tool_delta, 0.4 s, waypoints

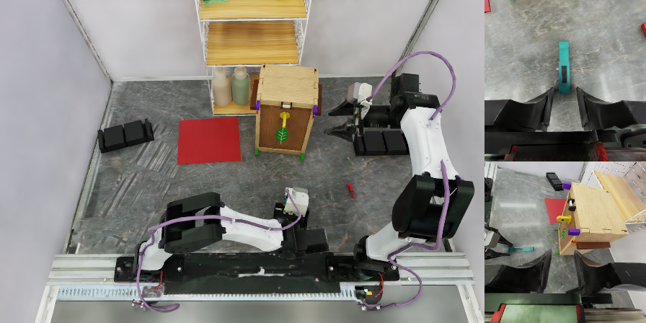R 222 705 527, -91 31 28, 21 -24 95, 49. L 118 936 336, 13 58 81, 99 0 -16, 47. Camera 955, -2 87 50, 100 3 0

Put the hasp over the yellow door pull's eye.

R500500500500500500501 L500499500501500500453
